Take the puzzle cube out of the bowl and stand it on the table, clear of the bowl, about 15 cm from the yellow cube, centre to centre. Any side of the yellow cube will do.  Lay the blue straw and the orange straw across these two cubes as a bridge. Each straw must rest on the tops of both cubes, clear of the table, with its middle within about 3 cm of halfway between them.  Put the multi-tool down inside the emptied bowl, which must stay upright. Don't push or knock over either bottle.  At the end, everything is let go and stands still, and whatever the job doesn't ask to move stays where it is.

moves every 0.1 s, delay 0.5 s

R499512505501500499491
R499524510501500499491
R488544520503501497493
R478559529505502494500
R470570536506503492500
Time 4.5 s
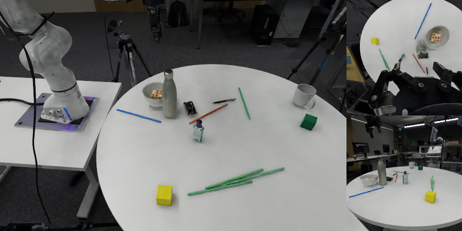C544 R487589435509597479501521598087e360520450

R464573539507503490500
R468574541507504489500
R474575542508504488500
R487576540508504489500
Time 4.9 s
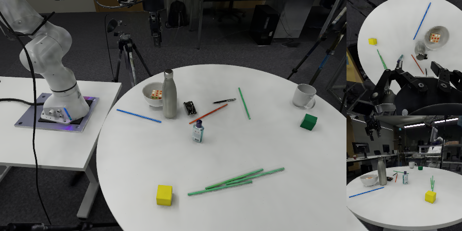C544 R486596438509598480501520598078e359520450

R497577539508504490500
R507576534508504491500
R515578531508504493500
R511569522507504495500
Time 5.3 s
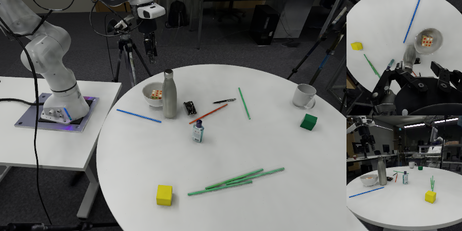C544 R479621451517598487504512599078e356521450

R506560513505503498500
R503539504503502499500
R503520500
R503506499
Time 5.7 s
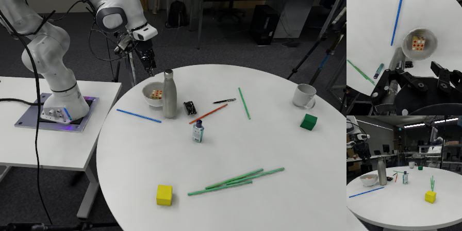C544 R479642462527596493507505600078e364519451

R503498499
R503496499
R503496499
R502496498
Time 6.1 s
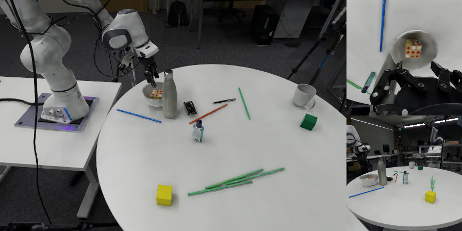C544 R480658465528596498509500600078e380518452

R501497498
R501497499
R500498499
hold
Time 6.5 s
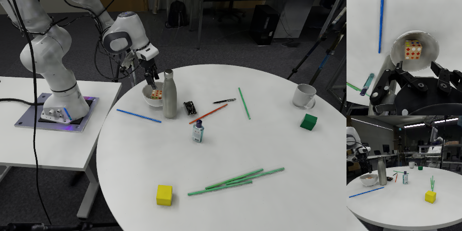C544 R480658466528596498509500600078e383518452

hold
hold
hold
hold
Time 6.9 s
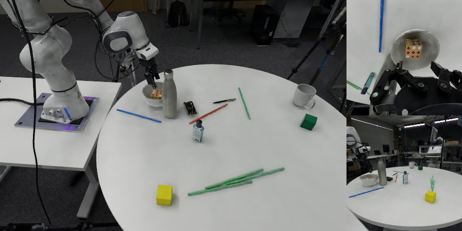C544 R481657465529596497510500600078e382518452

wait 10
R503508500
R506517501
R506527501
R507535502
R506538504503501500500
